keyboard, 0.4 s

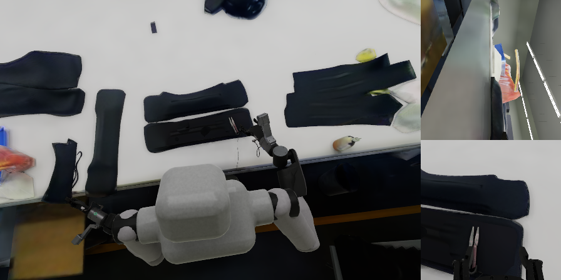R 181 1070 382, -39 54 74, 91 10 41, 70. L -710 1175 26, -88 0 47, 0 -100 0, 8. Camera 1182, -1 96 27, 100 1 0

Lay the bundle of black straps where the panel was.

L> d10 r59 w2 i3 e1 j1 x8
